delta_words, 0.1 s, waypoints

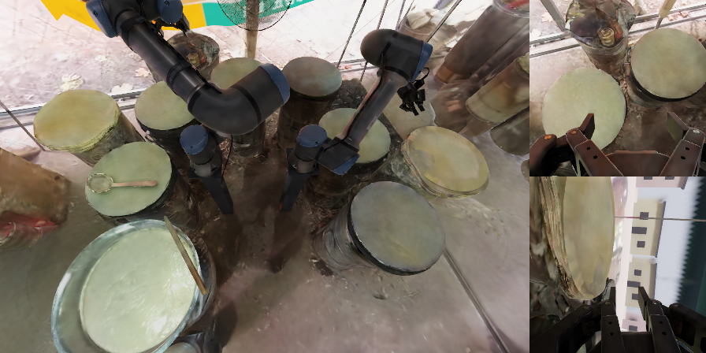R 824 741 753, 31 16 -94, 13 -98 -12, 29. L -355 469 870, -2 88 47, 100 0 5, 88. Camera 868, 2 90 44, 100 -2 0

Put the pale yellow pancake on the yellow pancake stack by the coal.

R up 4 away 1 tipaway 0 close 1
